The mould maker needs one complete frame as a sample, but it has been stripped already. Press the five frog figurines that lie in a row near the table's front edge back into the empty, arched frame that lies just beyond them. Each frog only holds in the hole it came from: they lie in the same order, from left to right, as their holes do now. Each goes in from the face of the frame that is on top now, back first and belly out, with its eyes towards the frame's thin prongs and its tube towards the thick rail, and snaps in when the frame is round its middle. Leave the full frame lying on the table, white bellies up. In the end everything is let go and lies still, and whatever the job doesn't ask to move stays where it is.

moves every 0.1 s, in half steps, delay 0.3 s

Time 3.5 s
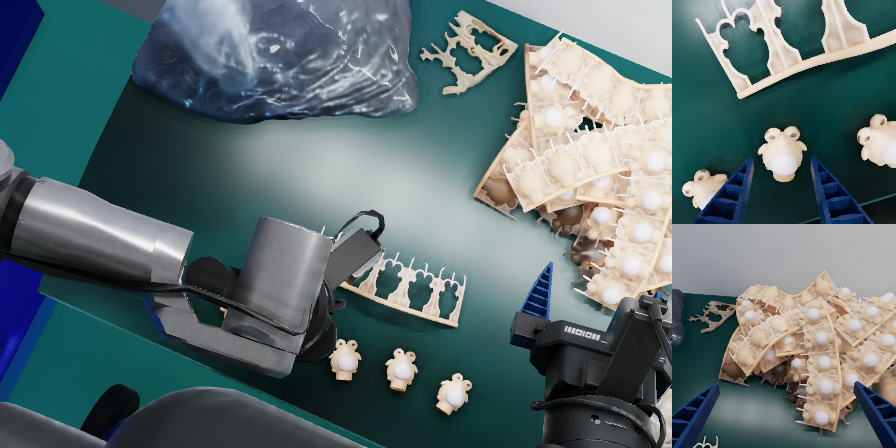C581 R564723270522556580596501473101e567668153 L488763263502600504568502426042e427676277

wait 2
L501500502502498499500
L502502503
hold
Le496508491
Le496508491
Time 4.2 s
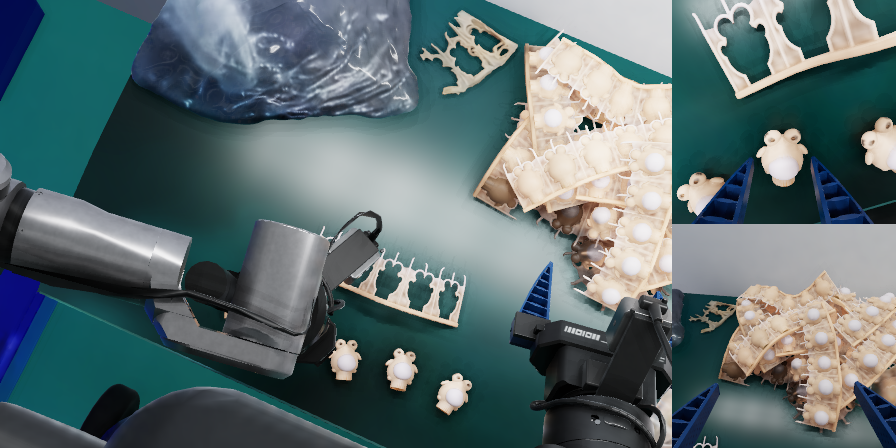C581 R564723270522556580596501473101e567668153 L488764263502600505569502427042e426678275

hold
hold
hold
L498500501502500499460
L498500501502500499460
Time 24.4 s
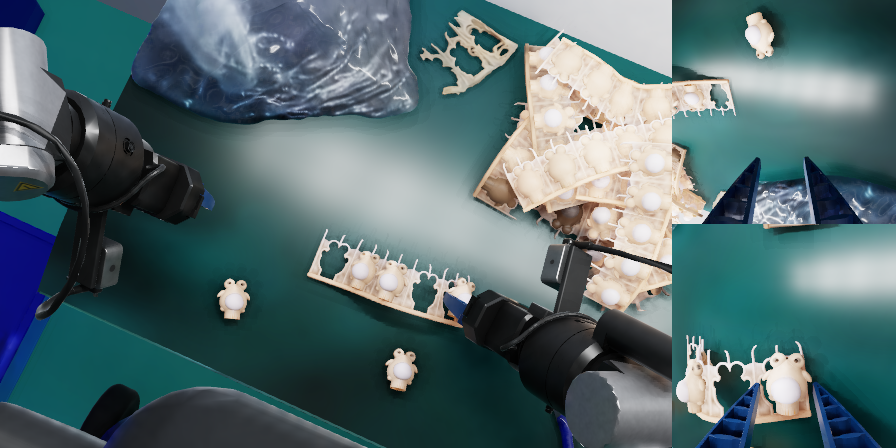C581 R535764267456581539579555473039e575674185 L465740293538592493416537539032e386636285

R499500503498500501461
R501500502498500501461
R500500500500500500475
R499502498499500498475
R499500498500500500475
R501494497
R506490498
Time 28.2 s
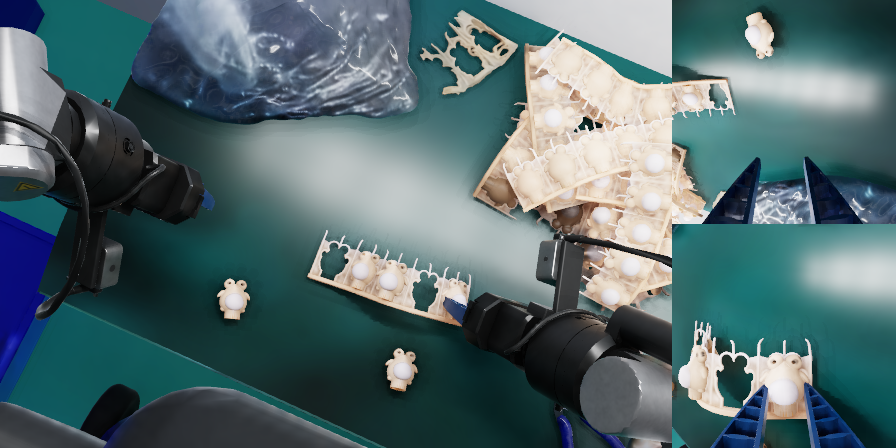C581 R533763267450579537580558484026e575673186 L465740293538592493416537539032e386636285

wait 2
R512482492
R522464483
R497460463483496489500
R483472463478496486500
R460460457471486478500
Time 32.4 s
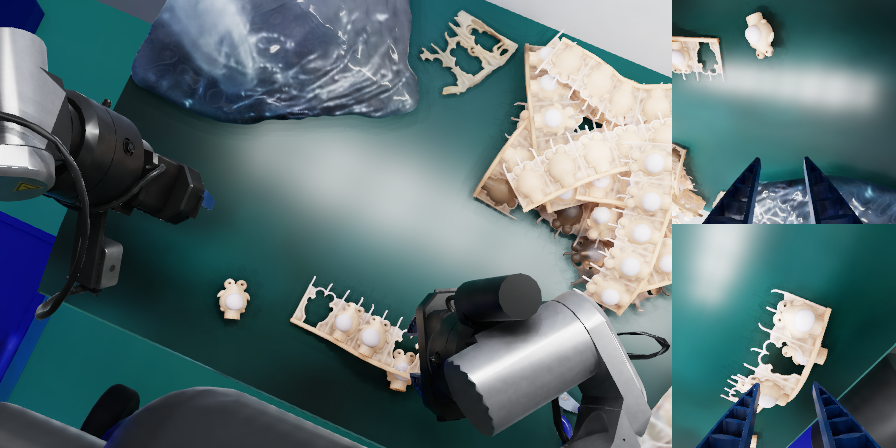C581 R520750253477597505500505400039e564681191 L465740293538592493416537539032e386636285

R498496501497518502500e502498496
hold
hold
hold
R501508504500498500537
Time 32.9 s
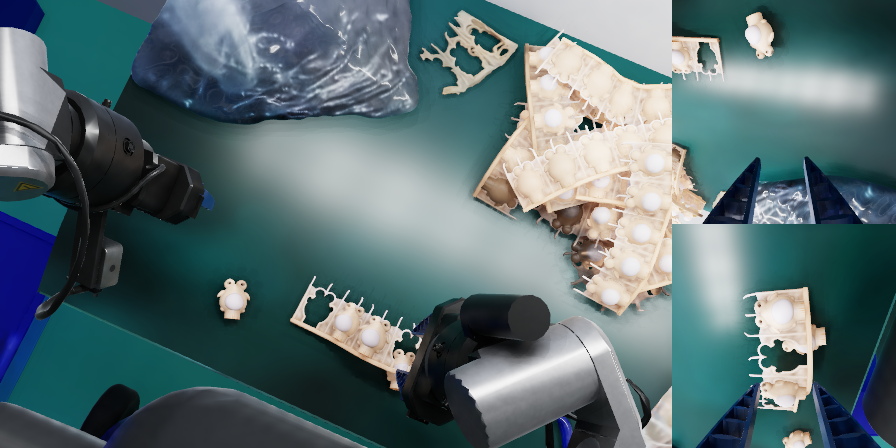C581 R519750254476597509462499407039e559684186 L465740293538592493416537539032e386636285

R497516507502498499537
R491532508502500499522
R487542509
R486546504
R488546503
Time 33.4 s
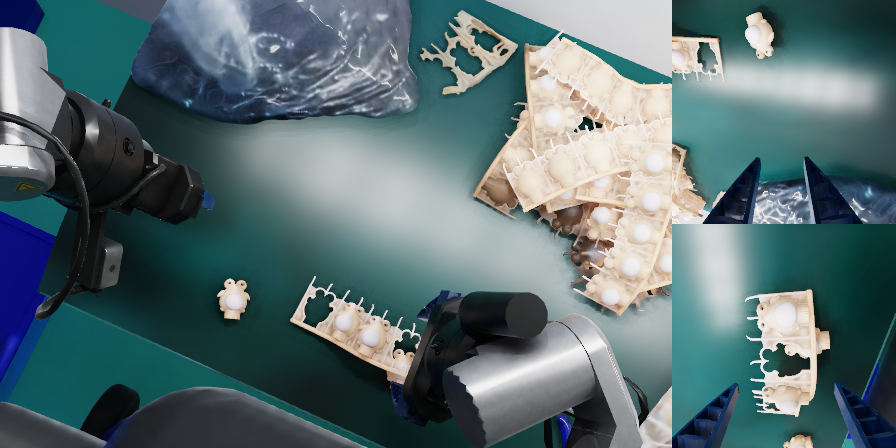C581 R519752254476597509463500407071e559684186 L465740293538592493416537539032e386636285

R492528503
R497508499
hold
hold
R499500503500500500460
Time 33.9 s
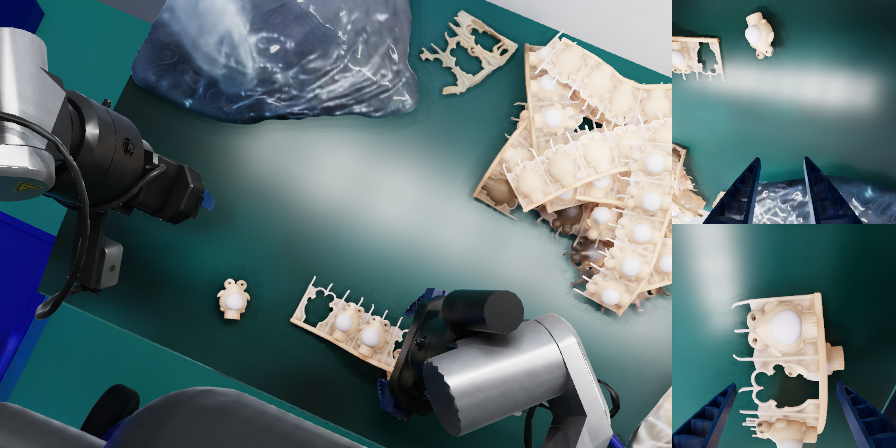C581 R516762255476597509462500407075e555686187 L465740293538592493416537539032e386636285

R499500503500500500460
R499500503500500500460
R500500500500500500460
R500500500500500500460
R500500500500500500460
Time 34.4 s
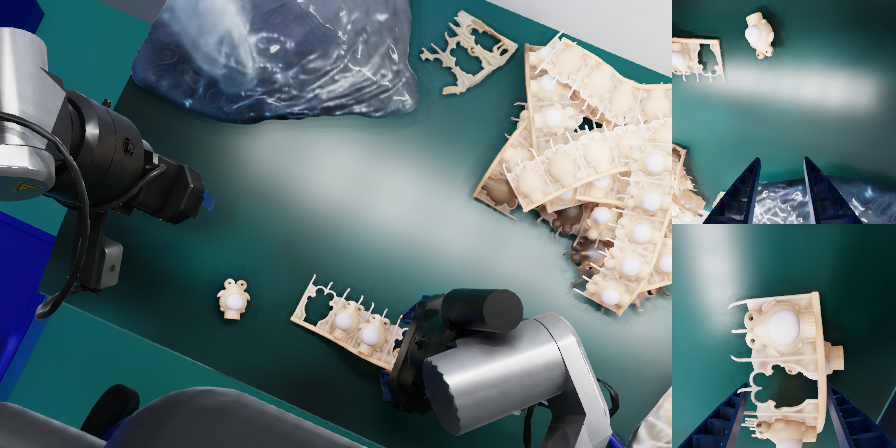C581 R516762256476597510462500407056e555686188 L465740293538592493416537539032e386636285

R500488500
R500476500
R503466508
R505462511
R510472534
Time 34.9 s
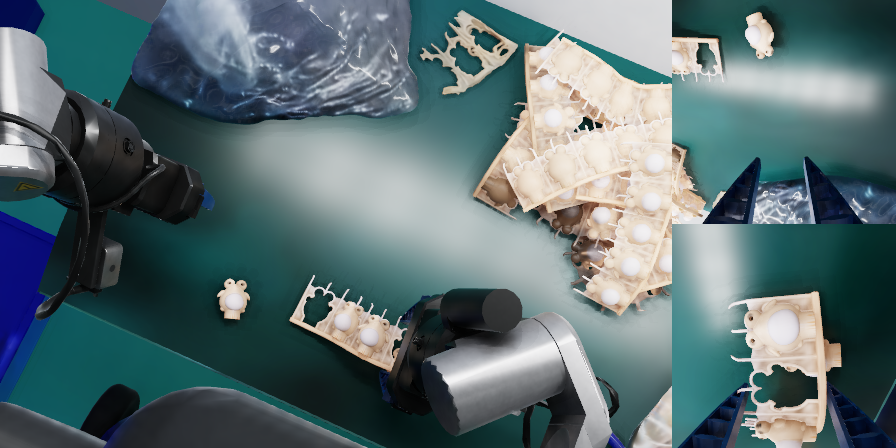C581 R516760255476597509463500407056e555686188 L465740293538592493416537539032e386636285

R515486552500498500490
R516506564
R516522564502498499490
R509528542
R504526521
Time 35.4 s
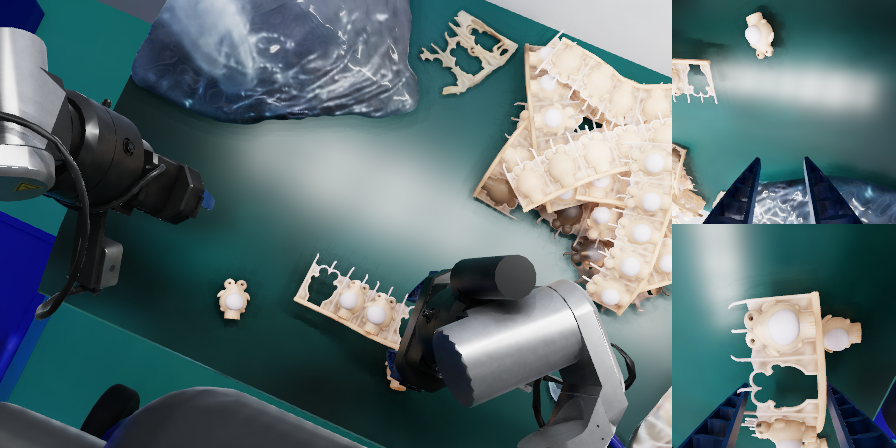C581 R517755261476597509464499407056e556685193 L465740293538592493416537539032e386636285

R502522506
R501516502
R498508501
hold
hold
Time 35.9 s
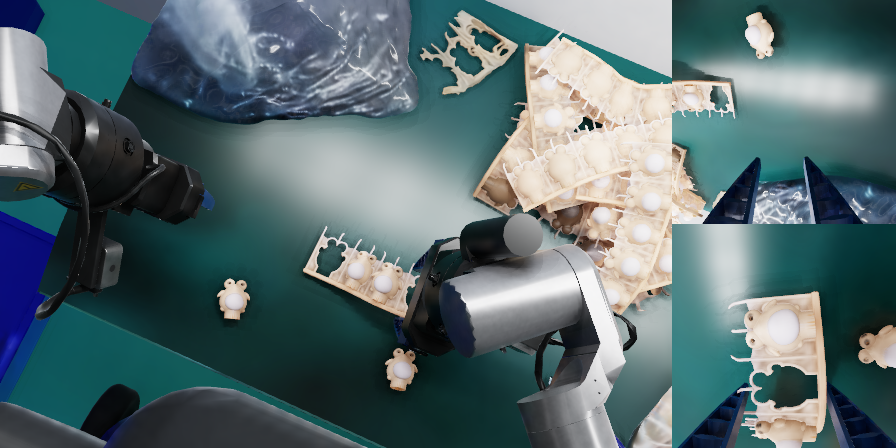C581 R520761270476597509464500407056e555685201 L465740293538592493416537539032e386636285

hold
hold
R500500500500500500521
R500500500500500500521
R500500500500500500517
hold
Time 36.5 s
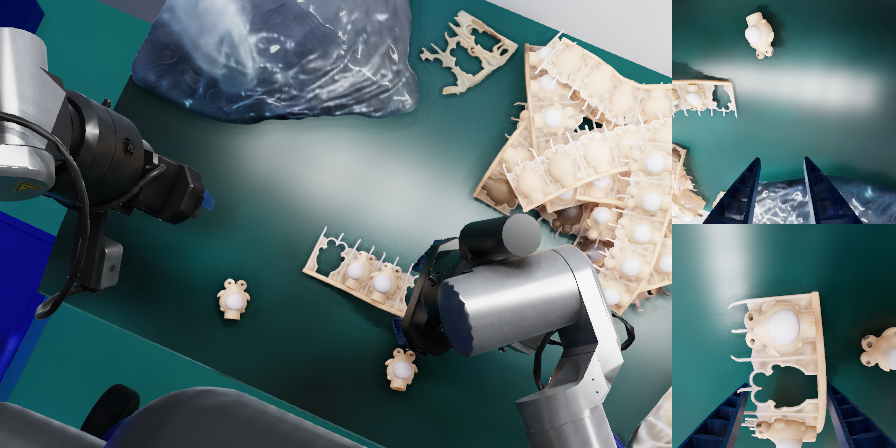C581 R520762270476597509464500407057e554685201 L465740293538592493416537539032e386636285

hold
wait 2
R506476498
R511454495
R515448483488530503500
R514454467474562505500
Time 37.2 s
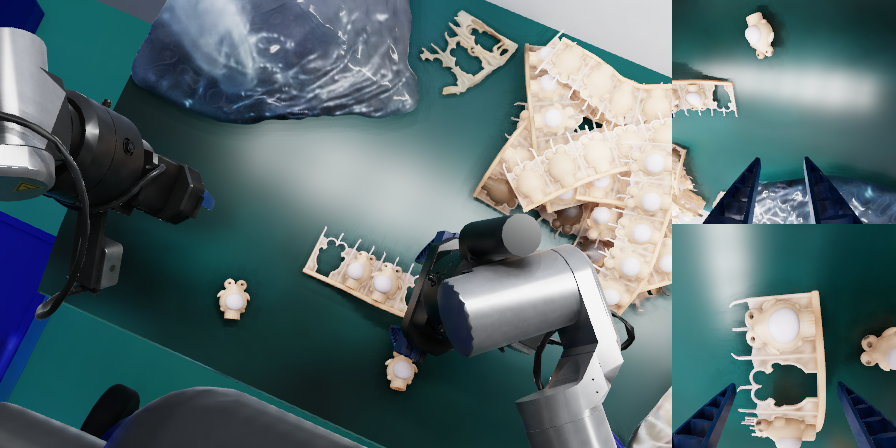C581 R519761270476597509465500407075e554685201 L465740293538592493416537539032e386636285

R505474456466580503500
R498488453462588501500
R494498451463592498500
R494502451463594495500e478508486
R489510454463586495500e486506490
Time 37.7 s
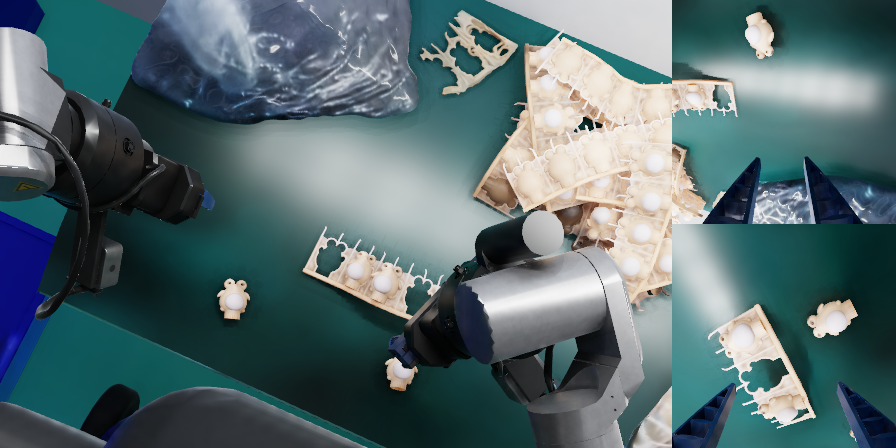C581 R522751263477597501426483435075e553686198 L465740293538592493416537539032e386636285

R497516459466576492500
R492520469477554494500
R490520478486532497500
R497512488492516498500e514498496
R500504493e523496499
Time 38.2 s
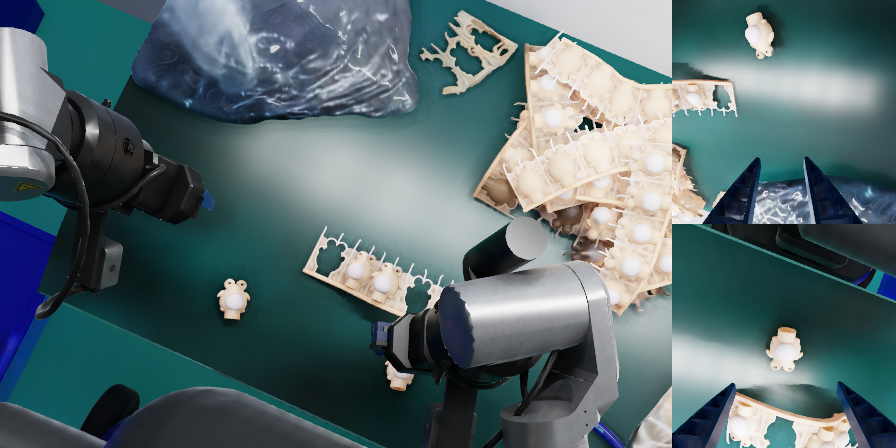C581 R521753252478597488403480513075e545689196 L465740293538592493416537539032e386636285

R508500497
R502500499
hold
hold
R499518498500500500464
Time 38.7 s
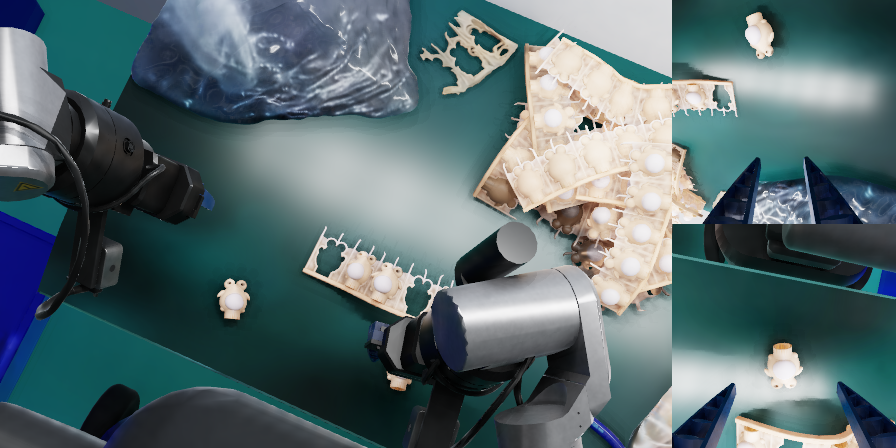C581 R520755250478596485405482524075e545689195 L465740293538592493416537539032e386636285

R497536495497498499464
R495542489497498499478
R491538494e525492505
R492528491e533490507
R504520492
R501510497
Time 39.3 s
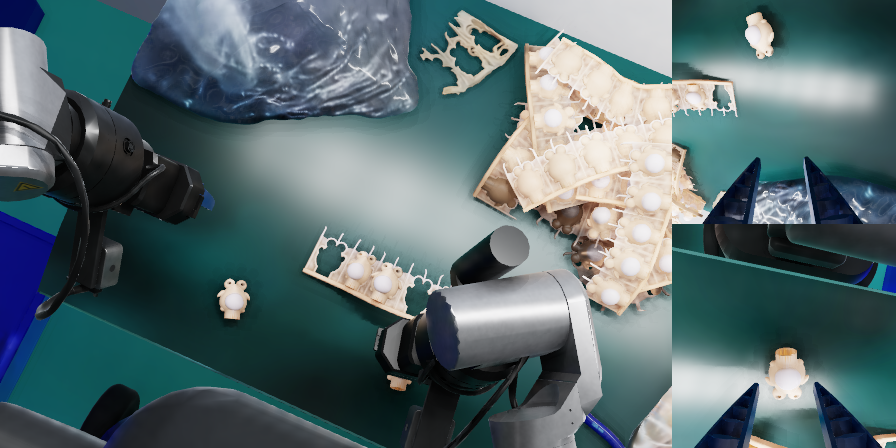C581 R519762250478596485405481524041e545689195 L465740293538592493416537539032e386636285

R502504499
hold
hold
R500502500500500500460
R500502500500500500460
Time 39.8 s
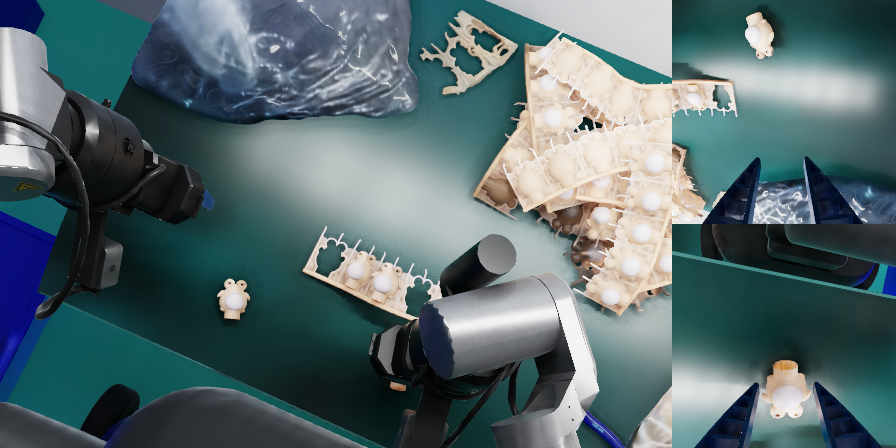C581 R519765249478596485405482524040e549688196 L465740293538592493416537539032e386636285

R500500500500500500474
R500500500500500500475
R500500500500500500475
R500500500500500500475
R504476507
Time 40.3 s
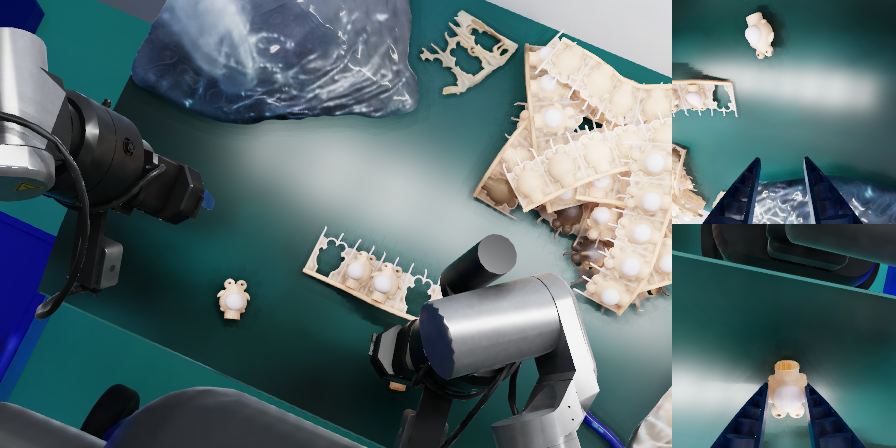C581 R519765249478596485405482524025e549687196 L465740293538592493416537539032e386636285

R511452512
R522430541513508508490
R531420561522514514490e556480494
R534448573528520520490e552480485
R532480584534520523490
R518514548520514516490
R506532516506508506490
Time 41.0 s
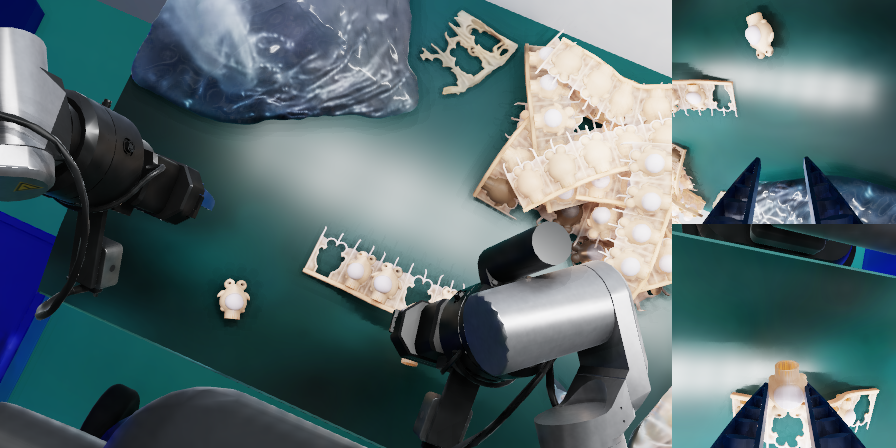C581 R522751258469595496408471527025e555686196 L465740293538592493416537539032e386636285

R495522503
R497508499
hold
hold
hold
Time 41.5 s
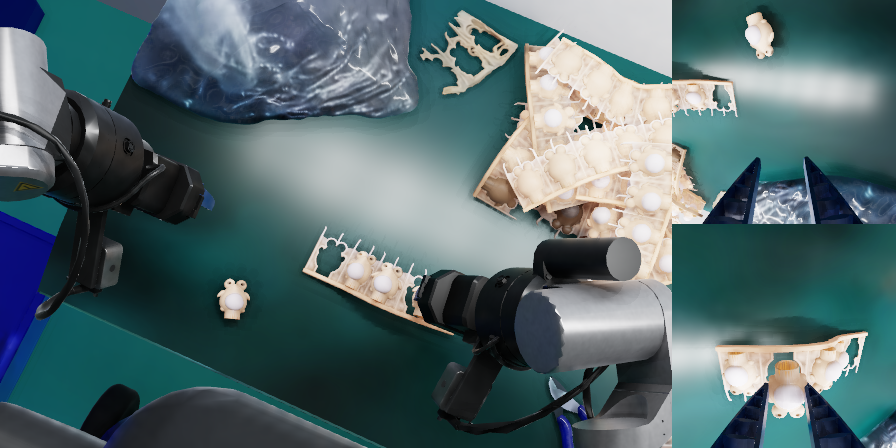C581 R525753268461591512414459530025e557685193 L465740293538592493416537539032e386636285

hold
R494512499499500498490
R493524500498500497490
R492522498
R494516502
R495512503
R497510502
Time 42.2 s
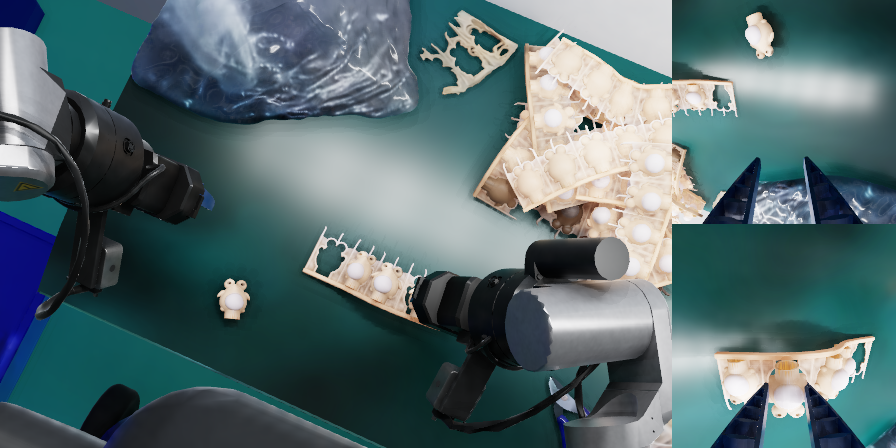C581 R524756267462592511413461531025e555685194 L465740293538592493416537539032e386636285

R496510501
R494510499
R498504501
hold
R499496503
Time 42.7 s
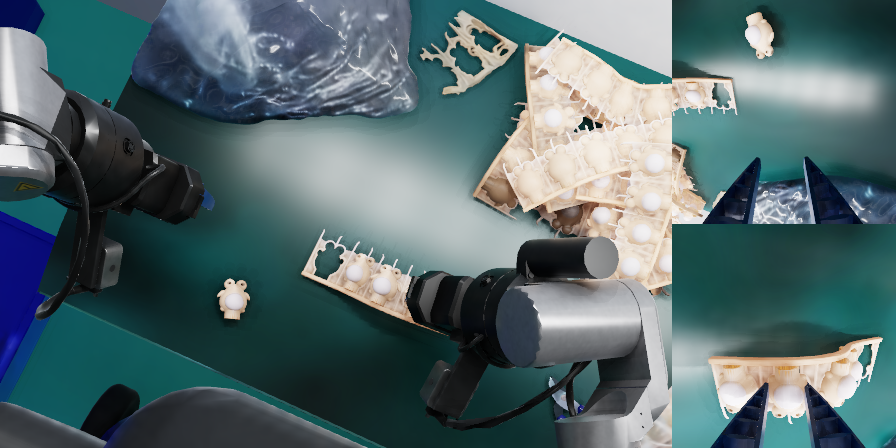C581 R523759268462592510413461531025e554686195 L465740293538592493416537539032e386636285

R501490502
R501490502
R503494501
hold
hold
R503498501499502498514
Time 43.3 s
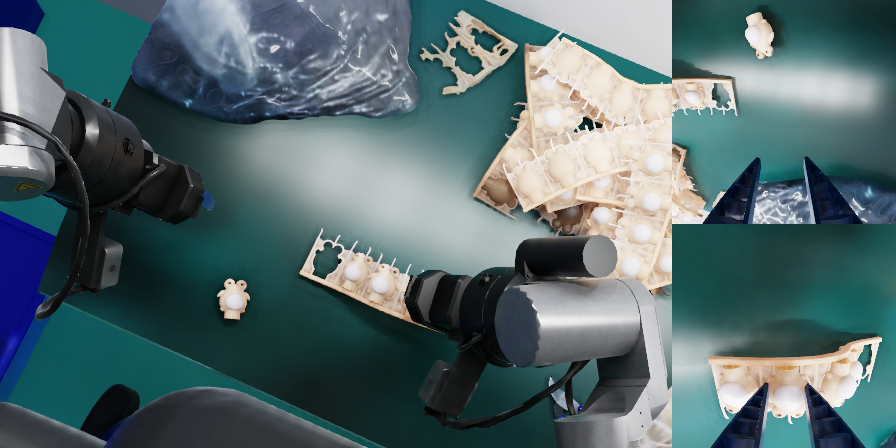C581 R523758268462592511413461530025e554686195 L465740293538592493416537539031e386636285

R503498501499502498508
R501500502500500500505
hold
hold
hold
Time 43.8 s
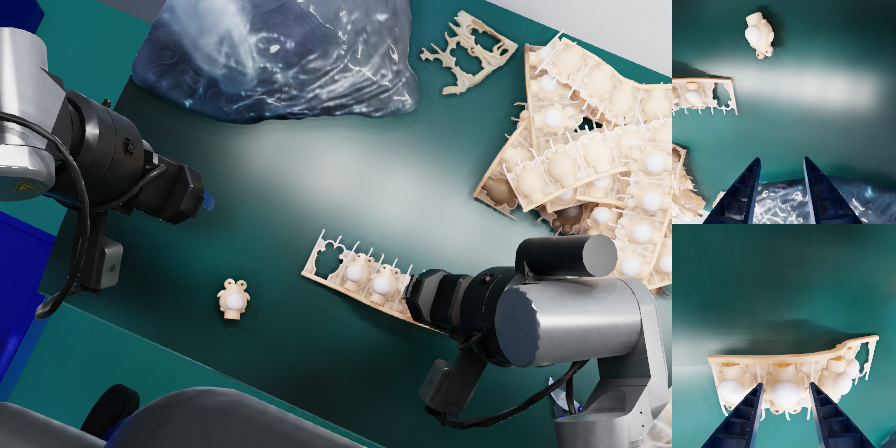C581 R523758268463592511413461531034e554686195 L465740293538592493416537539032e386636285

R506488498
R511474498
R509480499
R502494499
hold
hold
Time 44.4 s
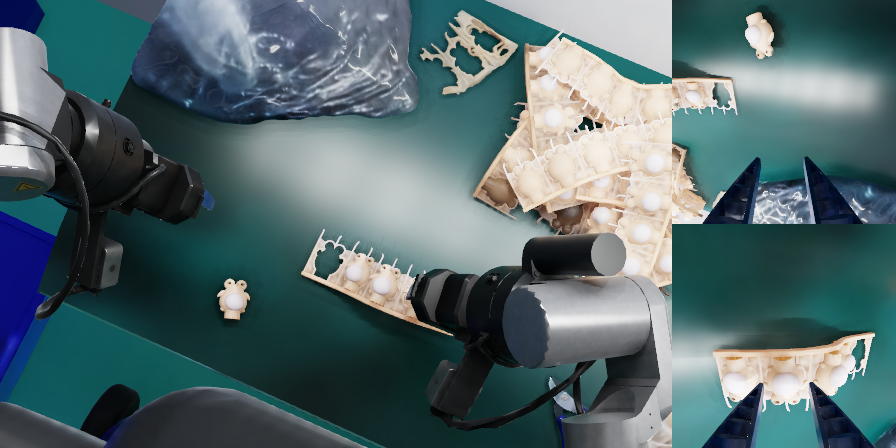C581 R524755268463592510413461531033e556685194 L465740293538592493416537539032e387636285

hold
R509478496 L510512479501494516509
R517456493 L520524458502486532509
R516456499514464493500 L543530428505484544506
R508478502514464493500 L533520449505488533500
R504480502517454489500 L545522434505488537500
R497484502528420484500 L533538430514474561500
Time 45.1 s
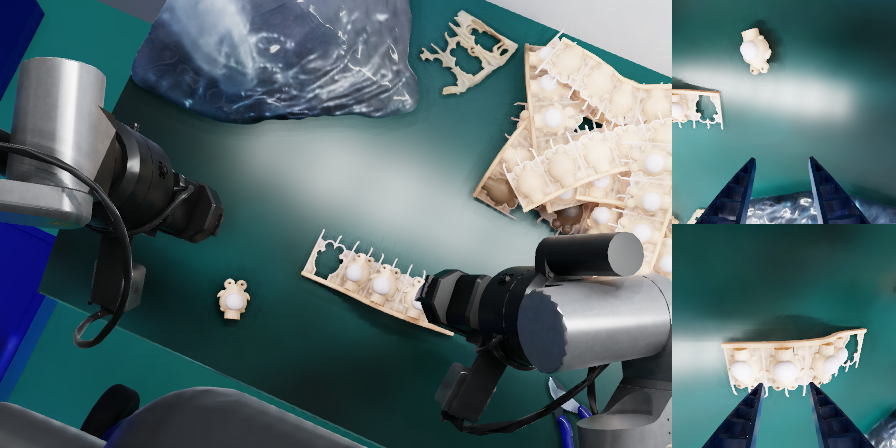C581 R526749267463592510411461526033e558684194 L466744288520598497407520530039e395643288

R494490506534404482500 L553542410516476561500
R491500508533402481500 L532536443514482546500e700502487
R489504509530400480500 L514528481513494530500e625492479
R488508508527408482500 L503516498509498513500
R489514509523414485500 L503506498
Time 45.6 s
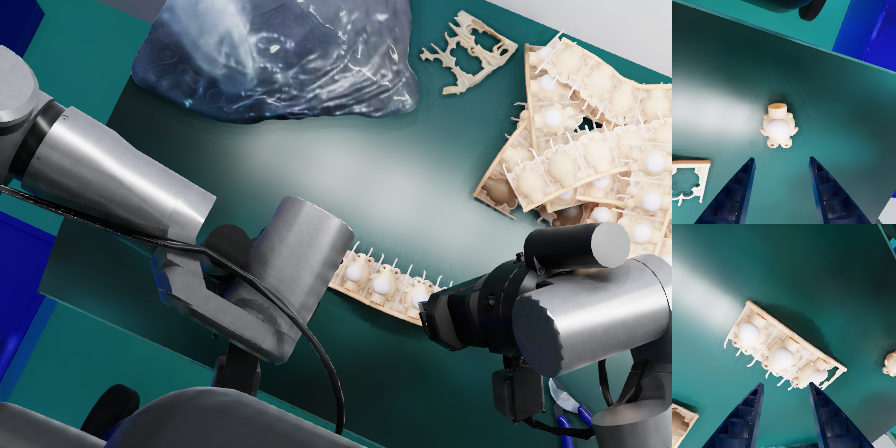C581 R526746267467594509410472466033e565680197 L474752270478598503403478510039e434662290

R492518506517440489500 L499500503e518476509
R493518504510466493500 Le524468511
R498514501502484496500 L501498504
R499504503
R497500502e492506498
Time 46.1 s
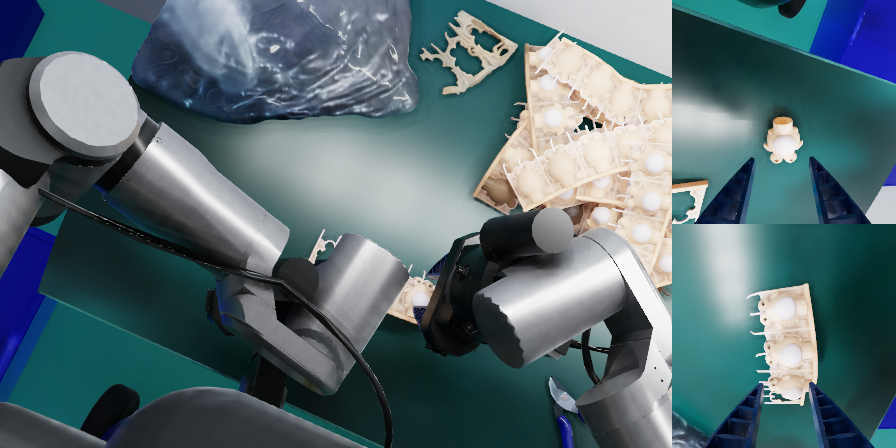C581 R523748269474596509461498408033e570675204 L475756267466594508406465506039e451659288

Re492506496
hold
hold
hold
hold
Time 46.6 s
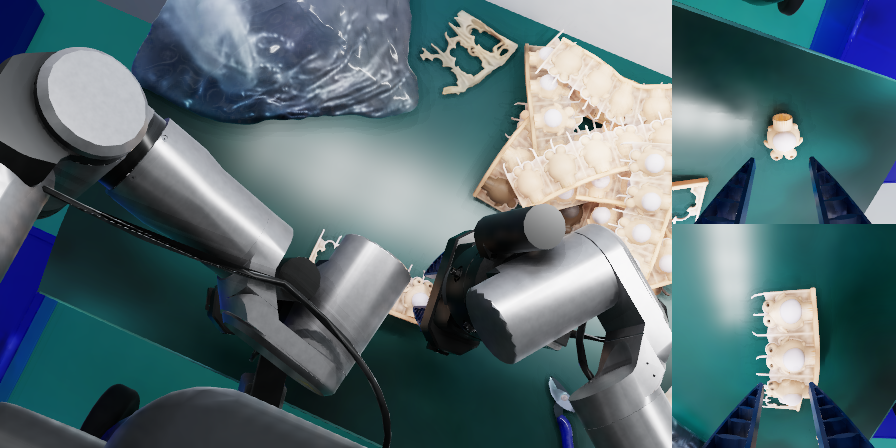C581 R523750270475597508467499405033e569676205 L475755268466593509407465507039e452657288

hold
R496510501500502500540 L494516502
R493520500502502499540 L488532503
R487534499500502500528 L483538507
R484544498498502501509 L484536506499500503500e507504493
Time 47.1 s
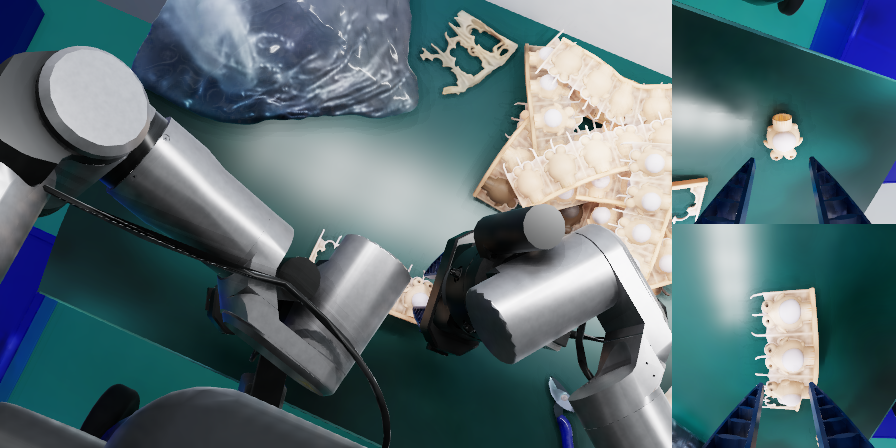C581 R523750270475597508467499406040e568676205 L475756268466594509406465506039e453657288

R486546500 L488526503e509500496
R486546500 L492518506
R490528499 L497510502
R496510498 L498504501
hold
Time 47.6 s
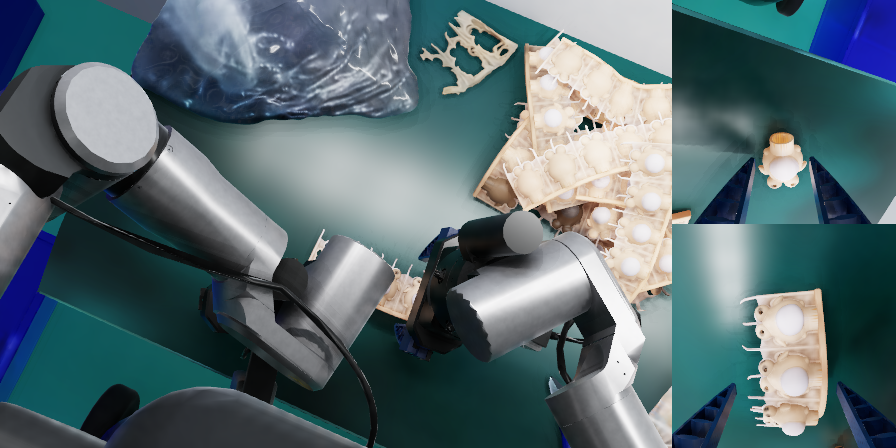C581 R520758270475597509466500406075e565678205 L472763268465593508407464506039e453659287

hold
hold
R500500500502500499460 L499502503500500500461
R500500500502500499460 L500500500500500500461
R499500498500500500460 L500500500500500500474
R500500500500500500460 L500500500500500500478
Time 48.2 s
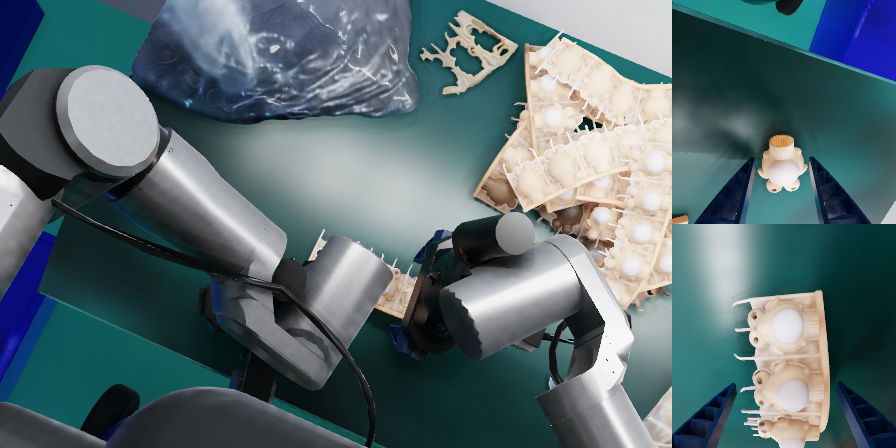C581 R519762270475597508466499406075e563679206 L472764268465593508407464506039e453660287

R500500500500500500460 L500500500500500500478
R500500500500500500460 L500500500500500500478
R500496500497500502490
R499492503492500503490
R499486510478500507490 L515478504495502496490
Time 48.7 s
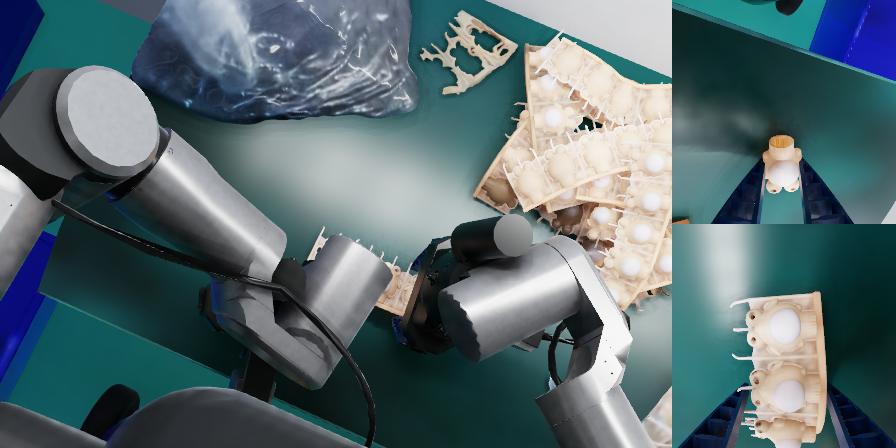C581 R519762270476597509466500406056e563679207 L472765269465593508407464506023e453659287

R495480518467500515490 L529456512490504492490
R497480524468500514490 L558448541470514477490
R498486526472502512490 L581452561450524464490
R497496517484502506490 L577472573452520460490
R501498512 L551492548471510471490
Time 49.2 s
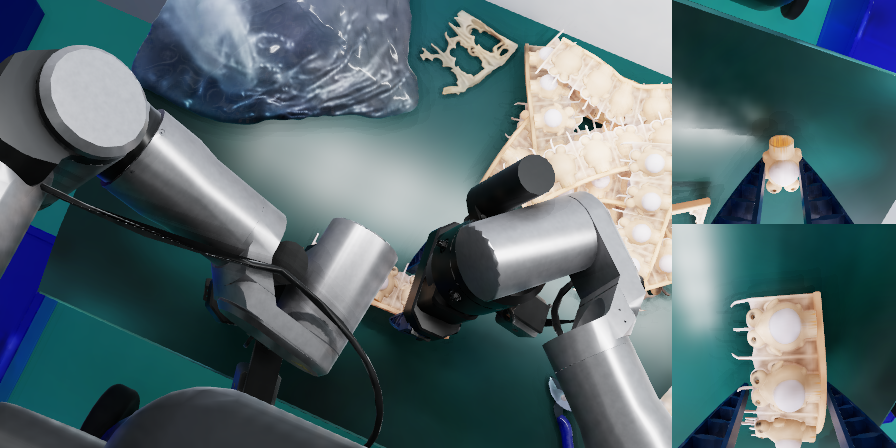C581 R518760270468594490467479408056e560677216 L476759270470595502406470514023e451656289

R499502503498500501490 L539502541473508474490
L535502527473510477490
R498502504 L527512523483502482490
R498504504 L523524506485506484490
R498504504 L514518500490502492490
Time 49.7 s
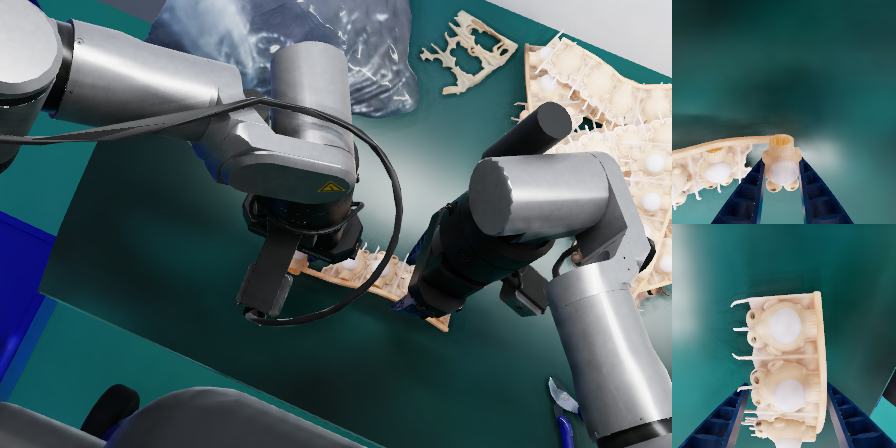C581 R518759272464591481467469411056e556674225 L490755281493596473407503536023e441651295

R498502504 L503506501
R498502504
R498502504
R498502504
R498502504
